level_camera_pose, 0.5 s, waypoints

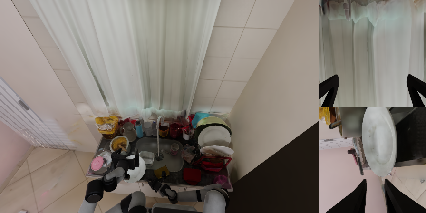R -65 1156 337, -71 43 56, 36 90 -25, 24. L -151 722 351, 9 35 93, -100 1 9, 89. Camera 1277, 1 73 68, 100 -2 0
R484789334429543556536590475024 L462681338509535593400501509089

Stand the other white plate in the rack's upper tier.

R481791335431543559532590472024
